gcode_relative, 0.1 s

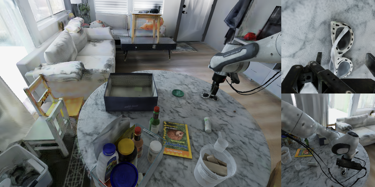R 584 -438 30, -2 3 -100, -39 92 3, 77. Camera 371 443 586, 57 -55 -61, -66 -75 5

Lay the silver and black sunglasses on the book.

G91 G1 X-0.1 Y0.1 Z-2.8 A0.3 B-0.1 C0.0 S76.8
